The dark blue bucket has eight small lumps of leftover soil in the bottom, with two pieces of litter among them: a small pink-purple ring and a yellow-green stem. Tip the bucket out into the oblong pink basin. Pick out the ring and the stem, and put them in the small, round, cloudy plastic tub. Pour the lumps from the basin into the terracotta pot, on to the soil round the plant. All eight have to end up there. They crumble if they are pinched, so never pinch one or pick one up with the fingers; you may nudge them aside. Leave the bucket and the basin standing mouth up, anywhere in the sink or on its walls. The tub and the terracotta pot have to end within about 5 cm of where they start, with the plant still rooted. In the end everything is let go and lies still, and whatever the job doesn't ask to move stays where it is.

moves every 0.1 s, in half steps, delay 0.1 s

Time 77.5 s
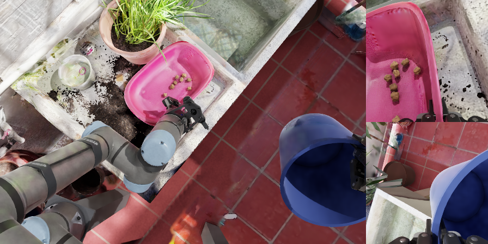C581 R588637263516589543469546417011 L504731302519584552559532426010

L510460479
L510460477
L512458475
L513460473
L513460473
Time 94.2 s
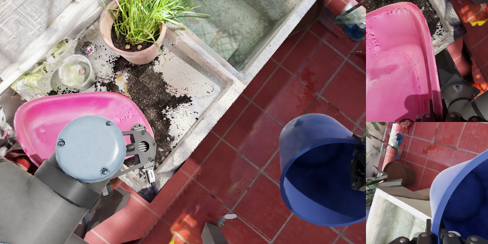C581 R588637263516589543469546417011 L457658250476597494528501404010

L507506491503500492490
L502504496
hold
hold
hold
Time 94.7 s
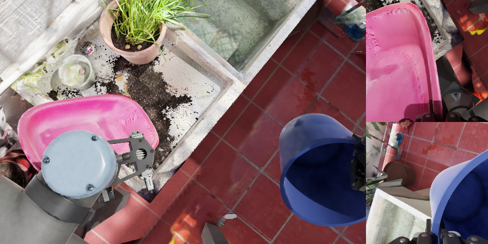C581 R588637263516589543469546417011 L458660248481598496528502404010

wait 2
L504504502502500500490
L511514507506498501490
L523530514512496501490
L536552522518494504490
L552574527524492504490
L568594529530490503490
L582612524536488501490
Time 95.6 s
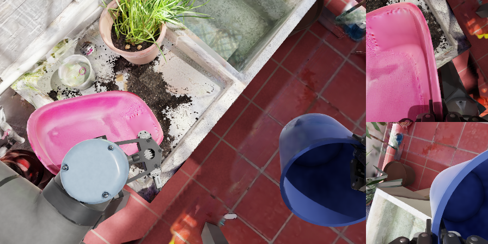C581 R588637263516589543469546417011 L462665251480598502530508405010

L593626515542486498490
L600638504547484492490
L604644488550482487490
L601646470552480481490
L595642453551480475490
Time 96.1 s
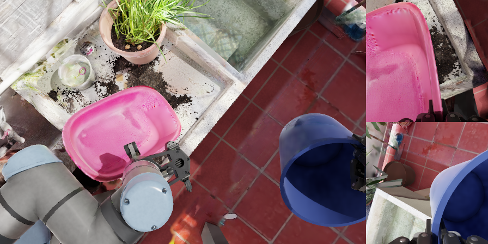C581 R588637263516589543469546417011 L476684253481596522537528412010

L584636438551480471490
L572628424547480466490
L556616417544482462490
L541602411538484459490
L527588412534486459490
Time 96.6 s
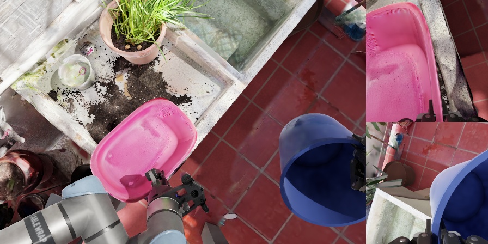C581 R588637263516589543469546417011 L490706243493588547553543427010

L516574419528486460490
L507558428524488464490
L500544442517490469490
L498530456512494477490
L497518472508496485490
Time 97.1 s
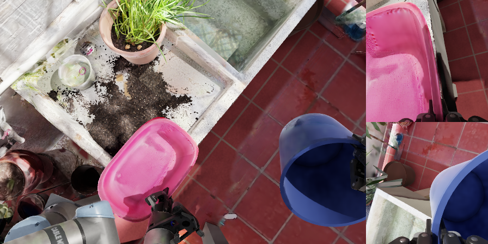C581 R588637263516589543469546417011 L491716232506582558565541436010

L498510484505498492490
L499506492
L500504496
hold
hold
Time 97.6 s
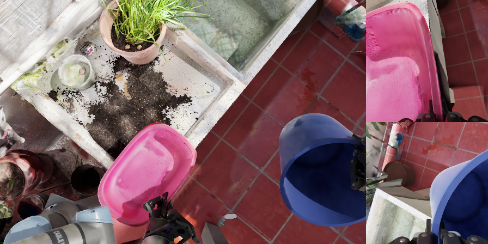C581 R588637263516589543469546417011 L491717230508580559567539437010

hold
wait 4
R497500510500502502490
R483502533495502506490
R463506569491504509490
R435512610485504515490
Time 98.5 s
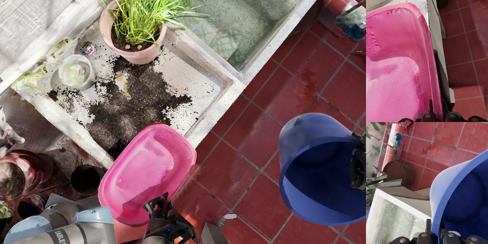C581 R587637266516589542468545417011 L491717230508580559567540438010

R405526652478506520490
R378544687472508523490
R349566715465510525490
R377560671472508519490
R358582679468510519490
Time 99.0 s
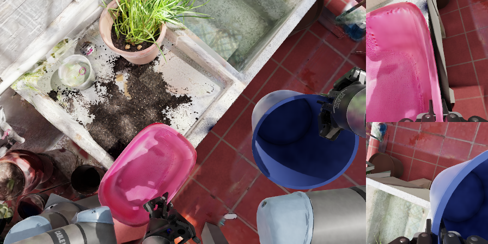C581 R573642288508595532461532414011 L491717230508580559567540437010

R342606682464512519490
R370590644470510515490
R351616650466512515490
R337638647464514515490
R368614616473512511490
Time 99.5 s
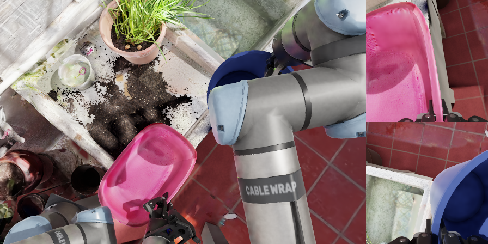C581 R552655313501599515454514412011 L491717230508580559567540437010

R357634613469512509490
R358642603469512507490
R356650593469514507490
R370640578471512505490
R398614557478510504490
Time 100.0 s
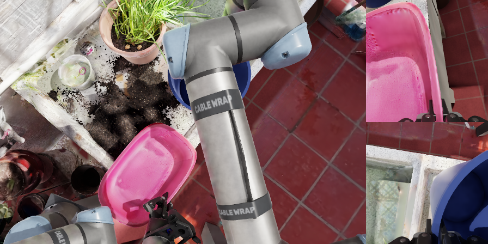C581 R531676330496600499448497414011 L491717230508580559567540437010

R430576536486506503490
R458546520492504501490
R477524510
R487512505
R494506501
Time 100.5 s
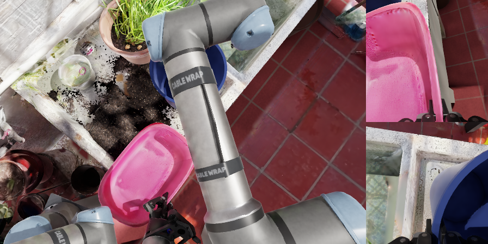C581 R520687336495600492445490417011 L491717230508580559567540437010

R496504500
hold
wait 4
R502510500 L500508500
R502518500 L500516500
R502528500 L500526500
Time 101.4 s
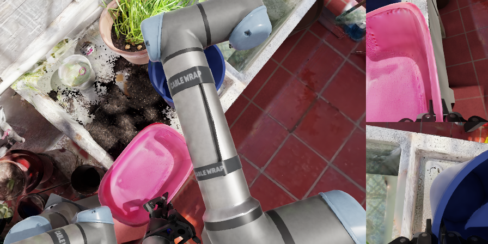C581 R520688336494599491445490417011 L491717230508580559567540437010

R502534500 L500530500
R502536500498500500490 L500534500
R502538502 L500536500
R502538502 L498532500
R502540502498502498490 L498526500
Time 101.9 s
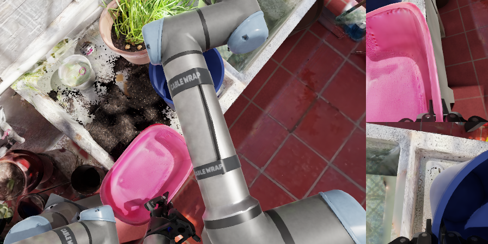C581 R520693336494599491445489417011 L491722230508580559567540438010

R502534500 L498518500
R502530500 L500512500
R502520500500502500529 L500506500500500500530
R502512500500500500529 L500504500500500500530
R502508500500500500529 L500502500500500500530
